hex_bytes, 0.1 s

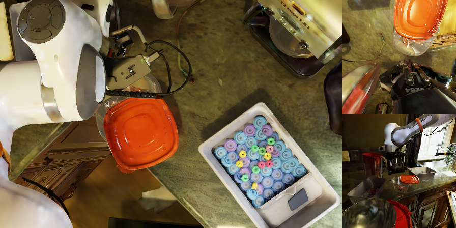R -259 858 161, 0 100 1, -86 0 -52, 15. Camera 999, -15 99 5, 99 16 0

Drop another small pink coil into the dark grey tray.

7508487FF800800800FFF
